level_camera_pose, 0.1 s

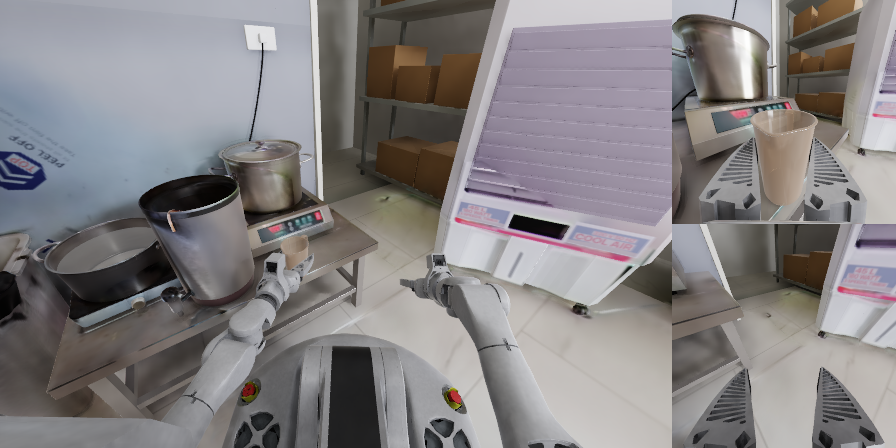R 294 639 620, 5 65 75, 100 -2 -5, 118. L -132 542 650, 18 17 97, 98 0 -18, 97. Base. Camera 615, 0 54 84, 100 0 0
R574660405505565575600498495118 L467636413518517597598500482097 B500500500

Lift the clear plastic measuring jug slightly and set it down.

R574660405505566575600498495119 L467636413518517597598500482065
